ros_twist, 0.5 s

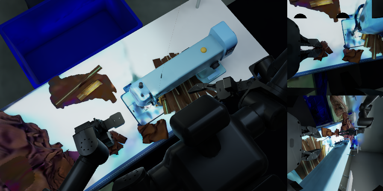R 229 -166 112, 43 75 -50, 87 -50 0, 54. L 294 208 43, -1 -16 -99, -99 16 -2, 10. Camera -49 268 1531, 27 -18 -95, -56 -83 0

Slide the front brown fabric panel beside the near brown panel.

right_twist: {linear: {x: 0.000, y: 0.000, z: 0.000}, angular: {x: 0.00, y: 0.00, z: 0.00}}
right_gripper: {position: 0.055}
left_twist: {linear: {x: -0.011, y: -0.057, z: -0.003}, angular: {x: 0.00, y: 0.00, z: 0.00}}
left_gripper: {position: 0.000}
